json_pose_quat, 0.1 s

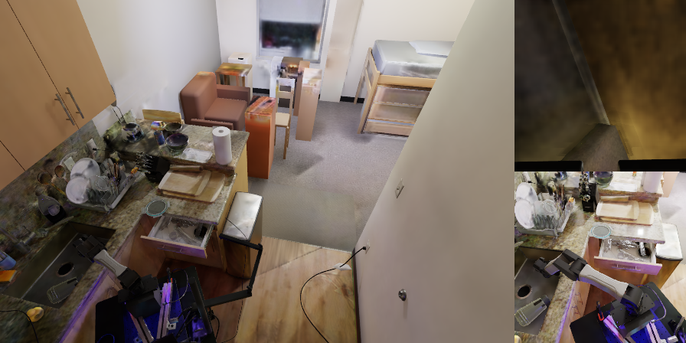R 516 206 -118, 67 -37 -64, 33 -63 71, 0. Camera -786 -352 1499, 67 -29 -68, -40 -92 0
{"arm": {"position": [0.516, 0.206, -0.118], "rotation": [0.314, 0.856, 0.297, 0.282], "gripper": 0.000}}

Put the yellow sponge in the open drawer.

{"arm": {"position": [0.513, 0.201, -0.139], "rotation": [0.312, 0.856, 0.304, 0.279]}}
